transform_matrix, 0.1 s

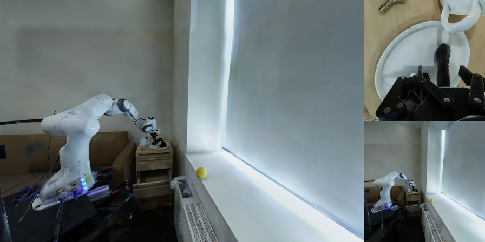R 770 312 400, 37 27 -89, 52 73 44, 75. Camera -115 -781 835, 78 61 -13, 61 -79 0
matrix: -0.773 0.518 0.368 0.770 0.622 0.734 0.272 0.312 -0.129 0.439 -0.889 0.400; gripper: 0.075

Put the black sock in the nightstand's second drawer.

matrix: -0.753 0.527 0.394 0.784 0.644 0.713 0.278 0.320 -0.135 0.463 -0.876 0.391
